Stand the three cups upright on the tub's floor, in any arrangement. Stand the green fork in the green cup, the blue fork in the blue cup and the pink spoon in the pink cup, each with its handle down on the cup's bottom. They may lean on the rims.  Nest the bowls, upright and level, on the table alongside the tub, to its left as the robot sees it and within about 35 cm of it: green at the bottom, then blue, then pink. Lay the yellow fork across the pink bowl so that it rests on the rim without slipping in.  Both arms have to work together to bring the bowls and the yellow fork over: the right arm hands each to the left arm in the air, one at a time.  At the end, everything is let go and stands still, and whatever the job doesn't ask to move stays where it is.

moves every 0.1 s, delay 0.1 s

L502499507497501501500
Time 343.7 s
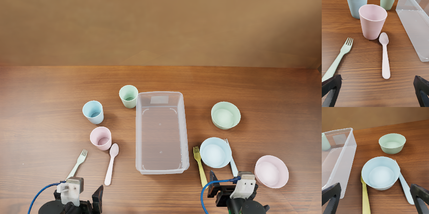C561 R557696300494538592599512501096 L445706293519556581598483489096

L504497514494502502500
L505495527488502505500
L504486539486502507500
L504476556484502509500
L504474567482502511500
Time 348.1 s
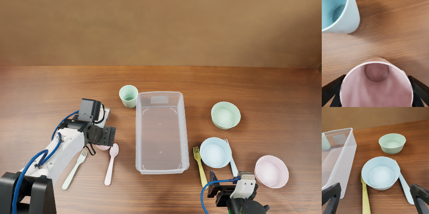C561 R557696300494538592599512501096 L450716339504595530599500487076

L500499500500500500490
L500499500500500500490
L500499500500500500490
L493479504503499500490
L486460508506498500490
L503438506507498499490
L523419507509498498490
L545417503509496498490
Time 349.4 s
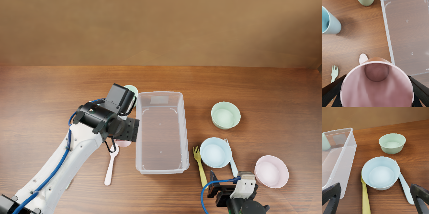C561 R557696300494538592599512501096 L476683331505595530599499487074

L569508490502483500490
L565527489502482501490
L544548493502483501490
L530560501504485500490
L509561501503488501490
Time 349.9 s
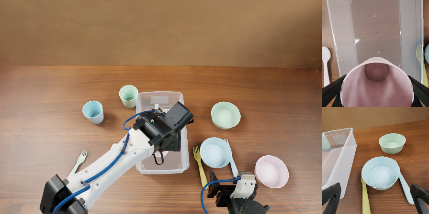C561 R557696300494538592599512501096 L505693325502595530600499499074

L498561500501491504490
L494547500500494504490
L493535501500496503490
L495519502501497503490
L496509503501497503490
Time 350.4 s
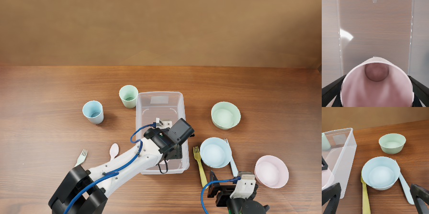C561 R557696300494538592599512501096 L506713325499595530600499506074

L497504503502498502490
L497503504502498502490
L496503503502498502490
L496502503502498502490
L497502503
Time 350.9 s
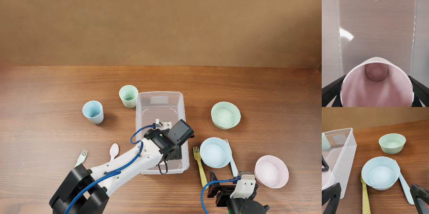C561 R557696300494538592599512501096 L505714325498595530600500507074

L498502502
L499502501
hold
hold
hold
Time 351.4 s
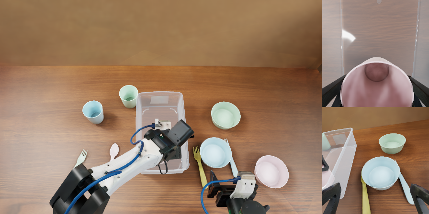C561 R557696300494538592599512501096 L505715325497595532600501508074

hold
L500500500499500500522
L500500500499500500522
L501500500500500500514
hold
hold
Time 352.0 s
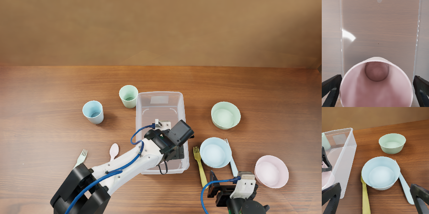C561 R557696300494538592599512501096 L505715325496595531600501508095

hold
L503480503502500498500
L506461505503500496500
L500445511505499495500
L493436517507499494500
L468447523508500496500
L445460531509501497500
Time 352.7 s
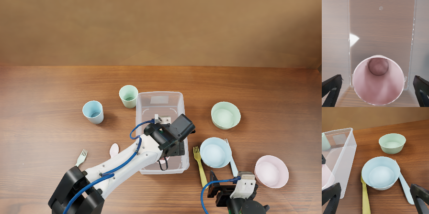C561 R557696300494538592599512501096 L503706327496595531600501509095

L429475534509504499500
L426487532508507501500
L429493530507509502500
L432495528507511502500
L434496528507511501500
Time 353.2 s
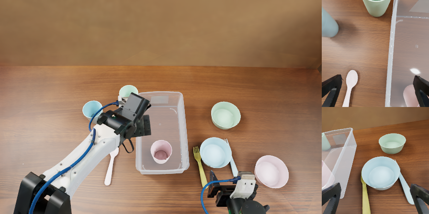C561 R557696300494538592599512501096 L473700343495591542599499513095

L435497528507512501500
L437501528507512501500
L440505527506513501500
L457506520504513500500
L474509515502514500500
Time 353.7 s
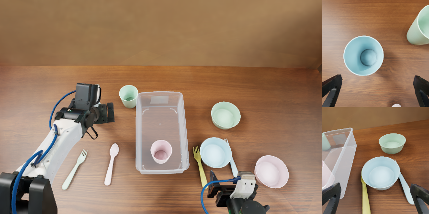C561 R557696300494538592599512501096 L442701357494585552599501510095

L494507507500512499500
L502502504500510499500
L505498502501507498500
L503496503502505498500
L502496502502503498500
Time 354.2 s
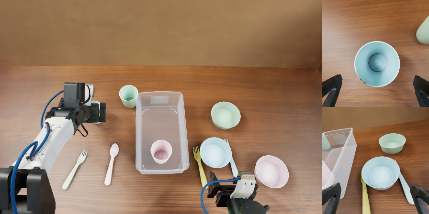C561 R557696300494538592599512501096 L438704360498586552600502501095

L502497502502503498500
L501497501
L501498500
hold
hold
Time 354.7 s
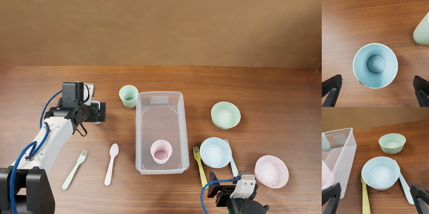C561 R557696300494538592599512501096 L439704360501585553600500499095

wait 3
L499498500
L499498500
L499497500
L500498500
L500498500
L500498500
L500498500
L500498500
L500498500
L500498500
hold
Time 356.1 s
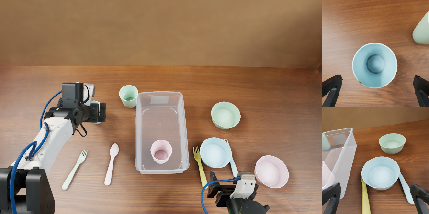C561 R557696300494538592599512501096 L439704360501585553600500498095

hold
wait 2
L497510508
L494520516500499500500
L494528518
L496537516495499501500
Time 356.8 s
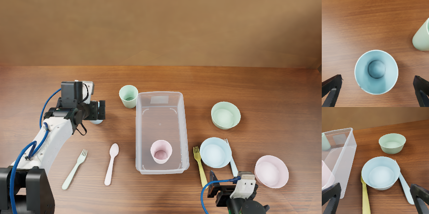C561 R557696300494538592599512501096 L438704363501583556600500499095

L500531516496500501500
L503522517
L503512515
L503508512
L502506510
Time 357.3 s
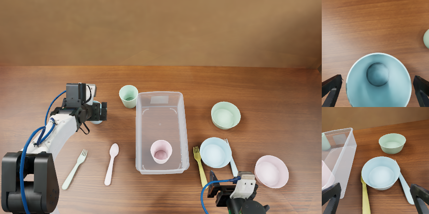C561 R557696300494538592599512501096 L437713366501585553600500499095

L502505509
L502506509
L502506509
L501506505
L501503503
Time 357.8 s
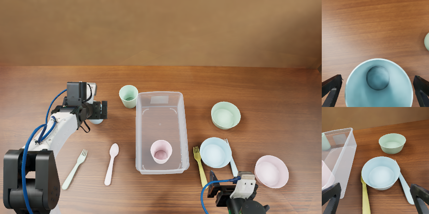C561 R557696300494538592599512501096 L438714368501585553600500499095

L500500502
hold
hold
hold
hold
L501501500500501500468
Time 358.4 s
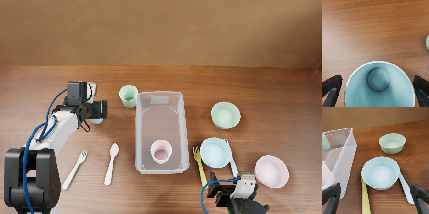C561 R557696300494538592599512501096 L437714368500585553600500500095

L501501500500501500468
L501500500500501500485
L501500500500501500490
L501500500500501500490
L501500500500501500490
L501484500504501499490
L501467501508501499490
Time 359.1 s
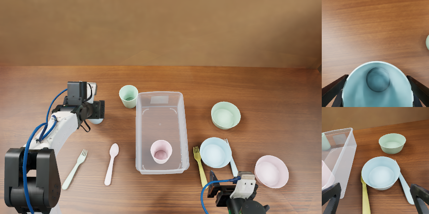C561 R557696300494538592599512501096 L437714368500585553600500499074

L518444504509501499490
L533422506509501499490
L551418507507500499490
L556426506506498499490
L557438502504495498490
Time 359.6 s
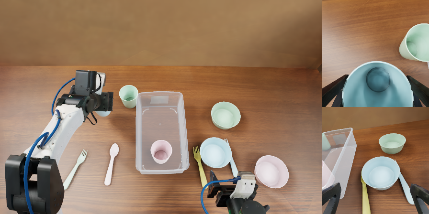C561 R557696300494538592599512501096 L450697370503584555600500494074

L557445501503493498490
L561459502501492499490
L564474502500492499490
L566492502499492499490
L566503502499491499490
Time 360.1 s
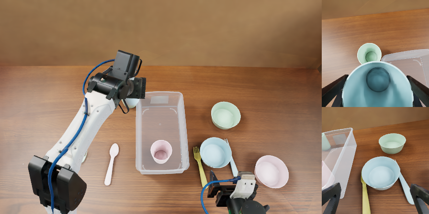C561 R557696300494538592599512501096 L480678370504583556600500493074

L558526501498491500490
L551545501498491501490
L530561499498492501490
L516565501499492501490
L499561497498493502490
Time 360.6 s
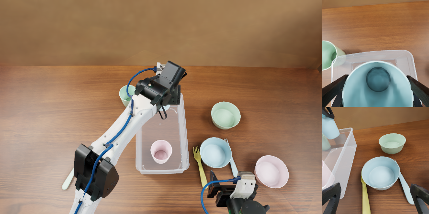C561 R557696300494538592599512501096 L506693371503584555600498496074

L492557496497494503490
L487548496497495503490
L483539498497495503490
L484526497497495503490
L487517497497496503490
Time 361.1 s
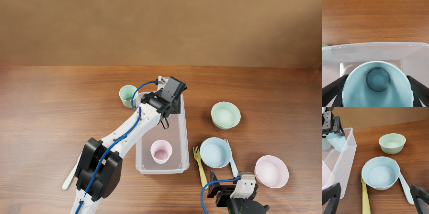C561 R557696300494538592599512501096 L507710371502584555600498500074

L487512498498496502490
L488511498498496502490
L487511498498496502490
L487510498498496502490
L489508498498497502490
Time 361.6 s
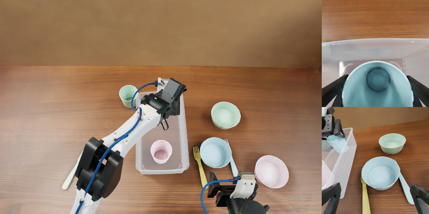C561 R557696300494538592599512501096 L506712371500584554600499501074

L493503500
L496501500
L498501499
L499501498
hold
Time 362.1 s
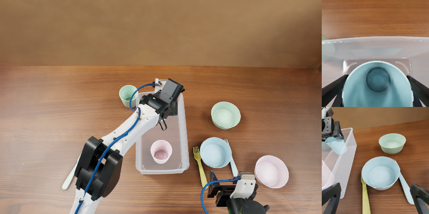C561 R557696300494538592599512501096 L504713371498585553600500503074

hold
hold
hold
R500500500500500500460 L500499500500500500522
R500500500500500500460 L500499500500500500522
R500500500500500500462 L501499500501500500514
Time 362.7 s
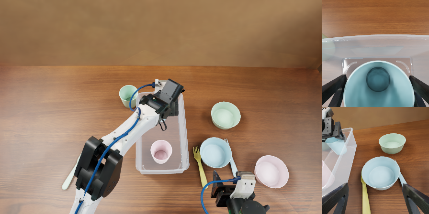C561 R557696300494538592599512501066 L503713371498585553600501503088

R500500500500500500479
R500500500500500500490
L501497501
L502497501
L502497501
R505502508496501501500 L503476504504500497500
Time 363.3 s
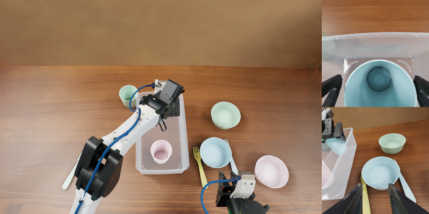C561 R557696300494538592599512501036 L503714371497585552600501503095

R510504515492503502500 L505456506507501496500
R513507524485503504500 L498442508507500495500
R512502530484501505500 L490428511507499495500
R514500540480500506500 L468433514505501494500
R516502546477500507500 L448447515502503493500
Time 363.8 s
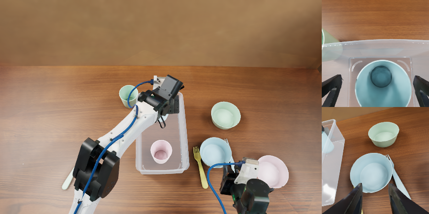C561 R563701309498556583598516491036 L501706371497585553600501505095

R521503556474501508500 L434468514497506494500
R524503561472503509500 L431486510494509495500
R526503563471504509500 L438503507492512495500
R527502564472504509500 L445510505491514494500
R527502561475504508500 L465509502493514494500
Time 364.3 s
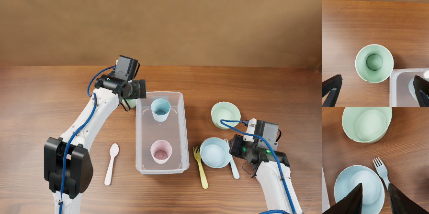C561 R572708331492589545595521476036 L470699379500587549600496506095

R526503558477505508500 L482510500495514494500
R522502549481504506500 L500509498496512495500
R519502544485504505500 L509508496496510496500
R513502534489503504500 L511507496497508497500
R509503529492503503500 L510507497497506497500
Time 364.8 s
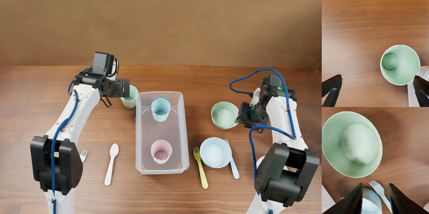C561 R581710351484598512592520465036 L460701380507589545600492499095

R506502517495502502500 L508507498498505498500
R503502510 L508506498498504498500
R502501503 L506506498498503498500
L505505499498502499500
L503503499
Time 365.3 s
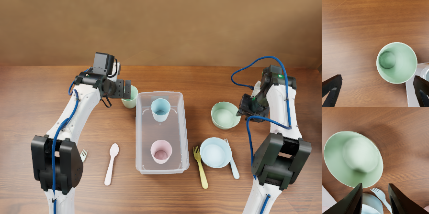C561 R582711356482598507591519463036 L462702379511589543599491495095

hold
L500495502
L500495502
L500495502
L500495502
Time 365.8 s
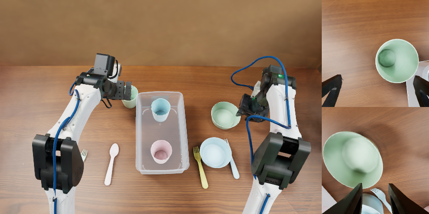C561 R582711356482598506591519462036 L462704379511590542599490494095

L500495502
L499496502
L499497501
hold
hold
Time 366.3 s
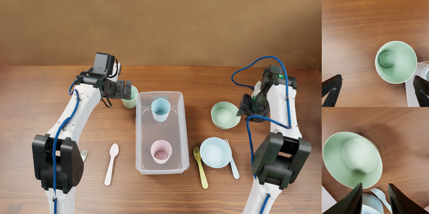C561 R583711356482598506590519462036 L462702379511590543599490494095

hold
R500513502 L501510506501500500460
R500526504 L502521511501500500460
R500533502 L502528514500500500463
R499536497497500500500 L502533511498500500480
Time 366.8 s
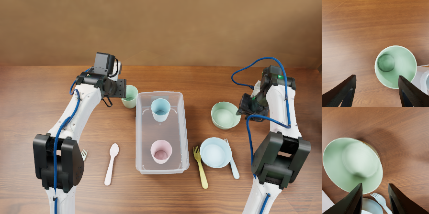C561 R583714358482598508591520462036 L462704382512589544599490494051

R499531496 L502527511499500500491
R499526497 L502519511
R499518496 L502510508
R499513496 L502506505
R499509496 L501504503
